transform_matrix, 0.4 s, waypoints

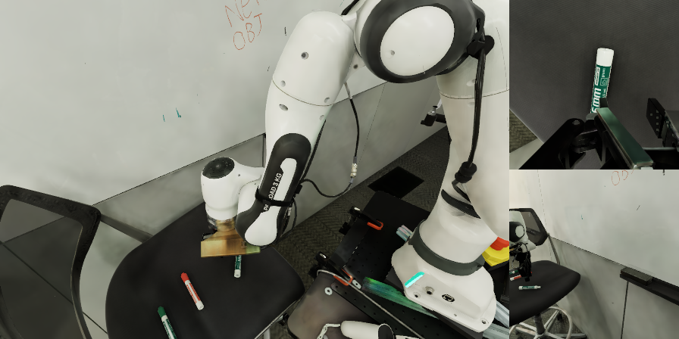R 427 278 -50, 0 -1 -100, 67 75 0, 42. Camera 93 528 653, 51 -55 -67, -74 -68 0
matrix: -0.746 0.666 0.003 0.427 0.666 0.746 -0.008 0.278 -0.008 -0.004 -1.000 -0.050; gripper: 0.042

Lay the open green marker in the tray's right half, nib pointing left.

matrix: -0.672 0.741 0.005 0.414 0.741 0.672 0.001 0.252 -0.002 0.004 -1.000 -0.040
